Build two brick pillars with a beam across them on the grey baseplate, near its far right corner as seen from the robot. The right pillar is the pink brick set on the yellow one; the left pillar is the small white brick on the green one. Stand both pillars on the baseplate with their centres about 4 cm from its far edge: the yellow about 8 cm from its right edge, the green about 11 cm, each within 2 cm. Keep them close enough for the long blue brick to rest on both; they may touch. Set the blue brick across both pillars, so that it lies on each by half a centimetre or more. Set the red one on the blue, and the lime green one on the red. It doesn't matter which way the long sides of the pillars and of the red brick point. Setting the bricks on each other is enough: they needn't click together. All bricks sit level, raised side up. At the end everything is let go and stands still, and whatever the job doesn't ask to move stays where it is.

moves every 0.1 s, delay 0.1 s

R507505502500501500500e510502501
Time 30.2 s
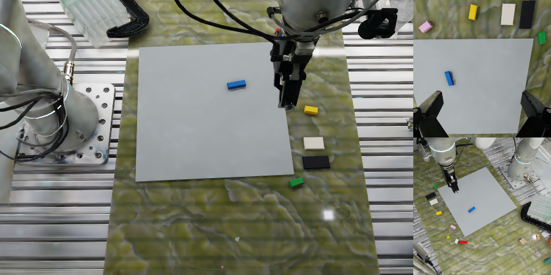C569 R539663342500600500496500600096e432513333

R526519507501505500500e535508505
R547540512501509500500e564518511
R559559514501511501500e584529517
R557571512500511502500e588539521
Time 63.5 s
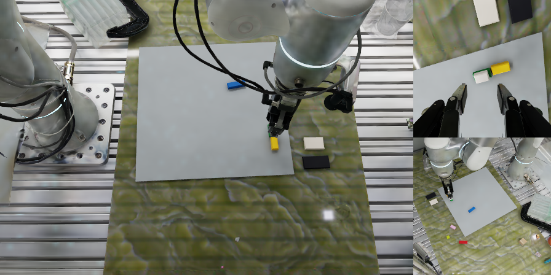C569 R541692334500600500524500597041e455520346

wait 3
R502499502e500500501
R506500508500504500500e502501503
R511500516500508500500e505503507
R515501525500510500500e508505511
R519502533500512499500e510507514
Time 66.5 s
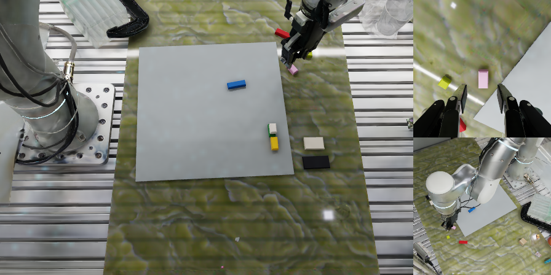C569 R559697380501600500582500558041e466530366

R498512499
R498510499
R499510500
R499508499
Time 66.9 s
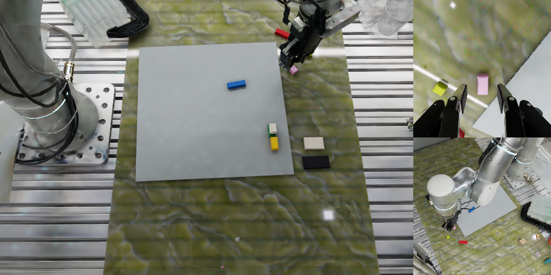C569 R558701380500600500582500558041e468532368

R498507499500500500492
R500505500500500500492
R498504499500499500487
R498504499500499501494
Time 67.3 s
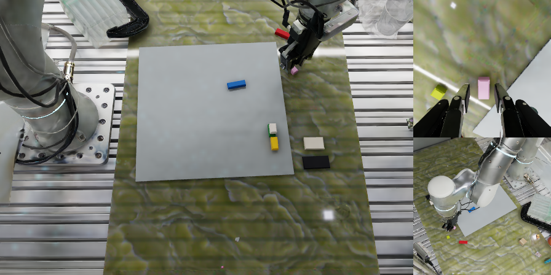C569 R559704380501600500582500558032e469534369

R498502499500500501490
R499501499500501500494
R500500500500500500474
R499500500500500500478
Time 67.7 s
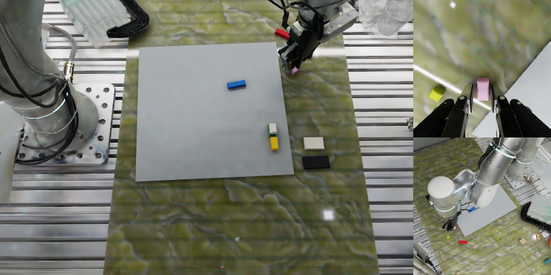C569 R558704379500600500581500558022e470534369

R499500500500500500479
R500500500500500500486
R499498500500500500486
R499495500500500500486
R500491500
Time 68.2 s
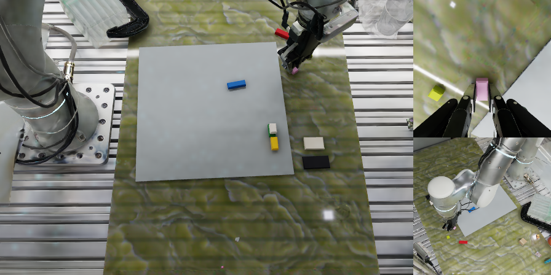C569 R558704380500600500581500558015e469534368

R501488500
R501486500500509500490
R501486500500517500490
R503485500500518499490
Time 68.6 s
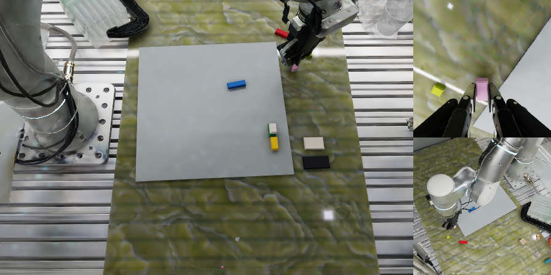C569 R557701379499600500587501550015e467532368

R504485500500519499490
R503490500500510499490
R503495499
R502498500
